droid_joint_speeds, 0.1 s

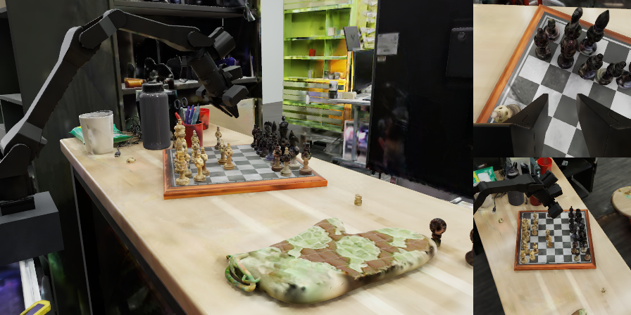R joints 4 126 113 -43 2 2, 559 32 136, 55 1 -83, 3 -100 1, 22. Camera -15 -892 324, 51 81 -28, 84 -54 -1

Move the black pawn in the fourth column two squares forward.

[-0.39, -0.01, -0.36, 0.67, -0.03, -0.10, 0.74]
